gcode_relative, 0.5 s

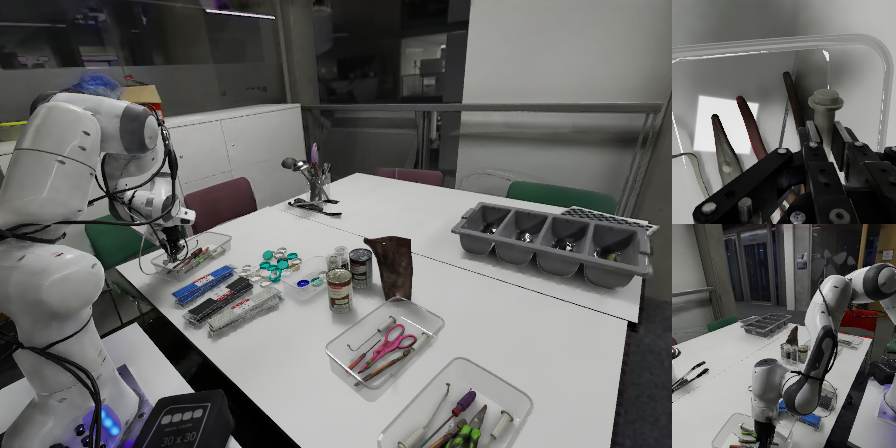R 367 532 43, -8 24 -97, -21 94 25, 14. Camera 27 -674 627, 65 64 -41, 68 -73 -7

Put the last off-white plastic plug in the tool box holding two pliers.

G91 G1 X0.7 Y-0.1 Z-0.2 A-0.2 B0.1 C0.0 S0.3
